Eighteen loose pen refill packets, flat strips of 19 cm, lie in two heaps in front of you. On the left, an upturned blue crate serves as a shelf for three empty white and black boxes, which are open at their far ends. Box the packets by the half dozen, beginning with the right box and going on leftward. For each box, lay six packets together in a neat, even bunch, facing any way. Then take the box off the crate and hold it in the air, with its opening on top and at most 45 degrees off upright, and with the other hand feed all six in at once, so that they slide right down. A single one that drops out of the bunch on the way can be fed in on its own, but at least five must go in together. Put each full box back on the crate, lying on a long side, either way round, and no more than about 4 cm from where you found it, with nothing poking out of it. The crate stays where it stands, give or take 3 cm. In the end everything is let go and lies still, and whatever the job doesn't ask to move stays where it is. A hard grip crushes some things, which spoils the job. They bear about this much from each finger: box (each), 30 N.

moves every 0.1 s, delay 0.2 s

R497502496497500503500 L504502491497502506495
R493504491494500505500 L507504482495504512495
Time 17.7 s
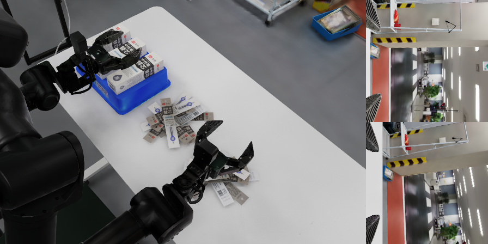C553 R547718412564505577576511436095e438705307 L471712497577495564564499423094e350707406

R491503487491500506494e509491470 L512501468492507518486e482496522
R490504485490500507494e515489465 L515503459489509523488e493498535
R486505486488499508490 L520497452489512526482
R484506484488499510493 L522496452488512527486
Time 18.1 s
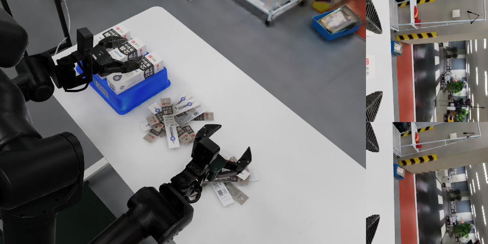C553 R545720408563520575575511434091e440703301 L474718486579525556557505418083e351707411

R486503482487500510491e516491481 L522499452487512528484e582504537
R488503481487500509494e520493485 L522499450487512529489e585486571
R494499490492499504500 L518495467492509520493e558483563
R495499490493500505494 L513504467492511527491e564468575
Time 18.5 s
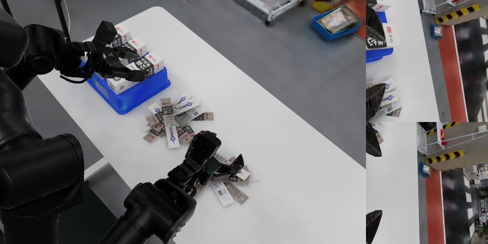C553 R538725401557543569573511433082e445700295 L481721469572557539545505411065e365707424

R490504486489500509495 L513508462490514533493e573453581
R491501483487501509492 L516512451485514539489e573426602
R493498484488501508494e524507521 L516515446481513545492e582404604
R493499485488501509492e525508530 L508518456480495544492e573400594
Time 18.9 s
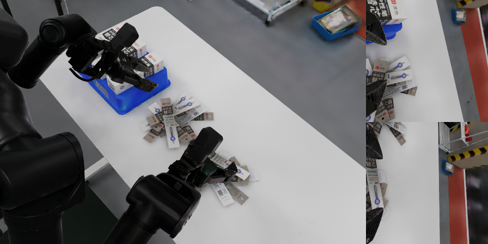C553 R533728395551561561572509431076e451701297 L487725456563573525534503406056e381699440

R495501482487501509494 L497525472482477544495e564403576
R495500485488501509492 L486529493487461539500e549415557
R494505479486501510494 L483529508494453531500e535431537
R491508476484500512492e555470475 L485525509498451521500e527447522
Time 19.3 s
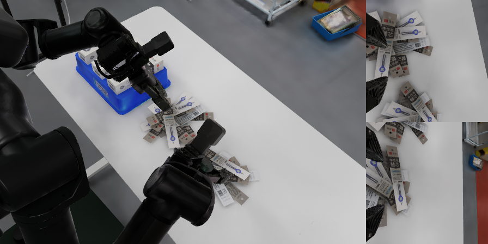C553 R528729389542576550570508429067e463700303 L495726436538592507540490409048e397682458

R488509475483500514494e560458464 L491519503499452513500e527458510
R488513472481500513492e556453466 L495514498500454507500e529466501
R488514476483500510494 L498510494501458504500e532471492
R488510482486499509493 L500508492502461502500e533477486
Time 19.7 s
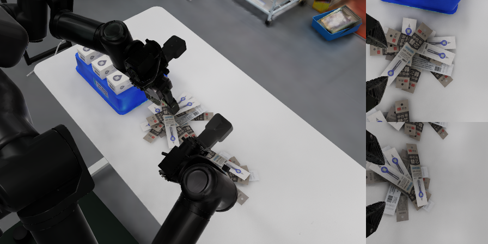C553 R523731381528590533569505427059e480690295 L493733436514598516584497445048e408666463

R489508484488499509495e532464491 L502506491502465501500
R492506486490500507494e530464492 L502504492501472501500
R493506485490500506495 L502505493500476501500e523491480
R491506487491500506494 L503503494500480501500
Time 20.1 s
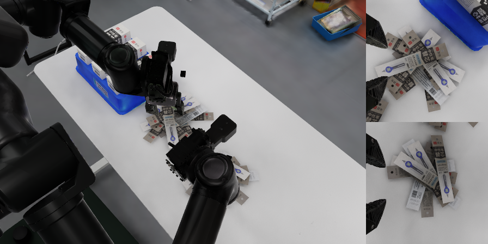C553 R518735374514598516568502427051e494676291 L493736432501598520600500498048e420659457

R493505489492500506500e517479502 L504501495501484500500
R497502494496500503500e513482500 L501502497500491500500
R502500497 L499502497
L498501500e502496500
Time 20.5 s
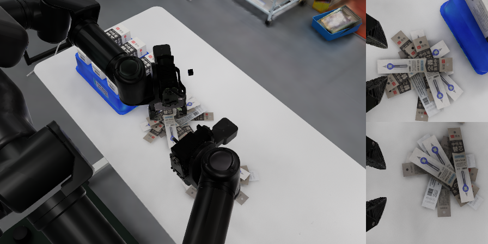C553 R515736370508599508568500427046e498670290 L495736431497598521599499516048e425658452

Le502495500
hold
hold
hold
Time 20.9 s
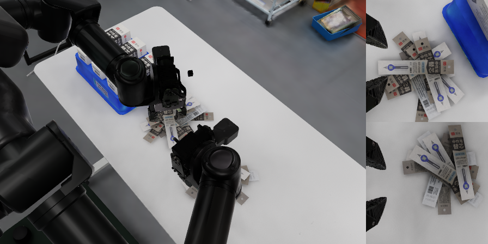C553 R515736370508599508568500427046e499669290 L494737431497598520599500517048e425657451

hold
L502511502499500501500
L504521506
L504533509497499502500
L504538510496499503500
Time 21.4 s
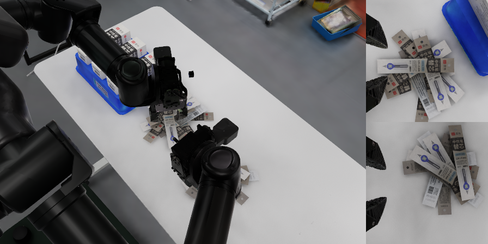C553 R515736370508599508568500427046e499669290 L495740432497598520599500516048e425660450

L502536510497499502500
L498533506497498503500
L498523505
L498517504
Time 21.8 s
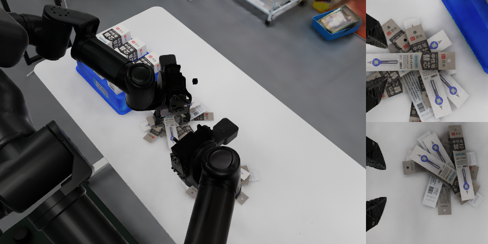C553 R515736370508599508568500427046e499669290 L497753436495598517599502516048e422669447

L500510502
L501505500
L502501500500500501481
L502500500501500501481
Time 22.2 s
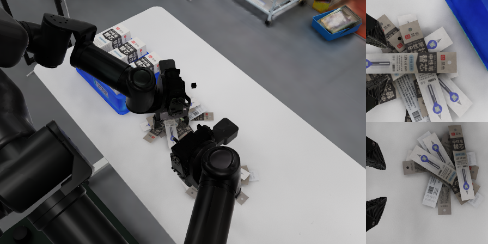C553 R515736370508599508568500427046e499669290 L496758437494599516599503517048e421673445

L501500500501500501485
L501500499501499501494
L501500499501500501495
L501501499501500501495e502496502
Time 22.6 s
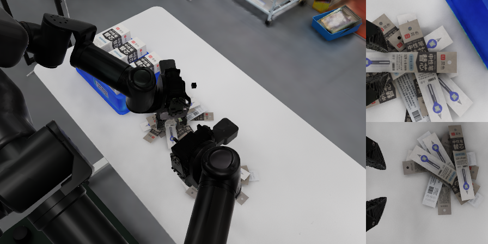C553 R515736370508599508568500427046e499669290 L496758437495599516599503517034e421673445

L500501500500500501495e502496502
L500501500501499501505e502496502
L501499502
hold
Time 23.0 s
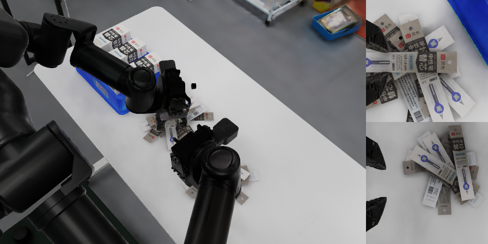C553 R515736370508599508568500427046e499669290 L496758437495599515599503517034e421673445

L500501498
hold
hold
hold
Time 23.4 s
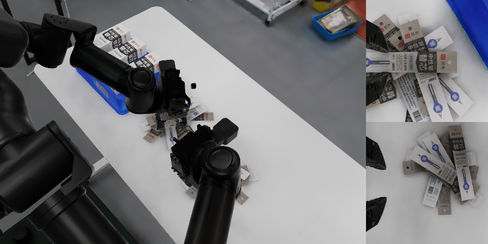C553 R515736370508599508568500427046e499669290 L496758437495599516599503516034e421673445

L500488500500503500500
L499476500500507500500
L493475495499519501500
L486481489498530501500e487478533
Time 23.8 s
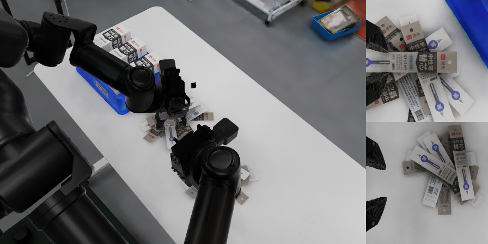C553 R515736370508599508568500427046e499669290 L496754436495599515599503512034e419671449

L480492485497536502500e486477532
L480496488498537502500
L479500487498537503500
L480501486497536502500
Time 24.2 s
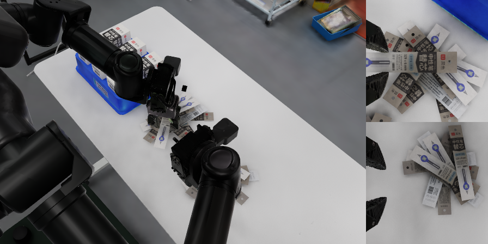C553 R515736370508599508568500427046e499669290 L488749429500599512590505458034e415663459

L481502486497536502500
L480502487498537502500e502480508
L481502487498537502500e505480504
L481501488498537502500
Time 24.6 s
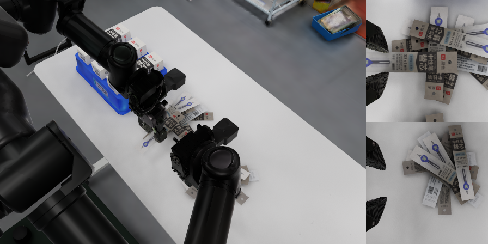C553 R515736370508599508568500427046e499669290 L480750422502600506556504417034e414658463

L482501486498536502500
L481501486498535502500
L483503487498531502500e508501493
L485505488499528502500e507506491
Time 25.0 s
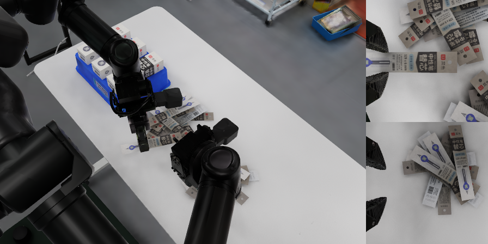C553 R515736370508599508568500427046e499669290 L473751416502600501513501401034e416653463

L488511486498521502500
L491515488498516501500
L495517495499508500500
L497516498
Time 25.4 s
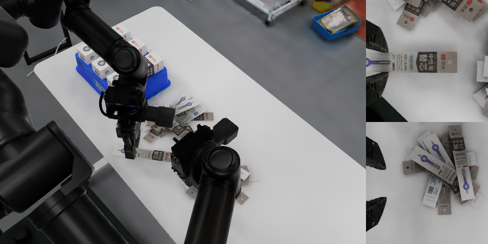C553 R515736370508599508568500427046e499669290 L468755412500600499480499402034e419655460

L498511499e497515496
L499506499e497513496
L500502497
hold
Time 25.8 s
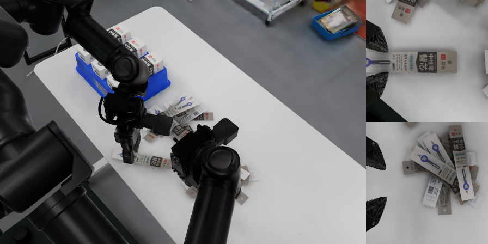C553 R515736370508599508568500427046e499669290 L467759411500600499478499403034e419658459

hold
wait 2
L500502501
L500505501
L499506500
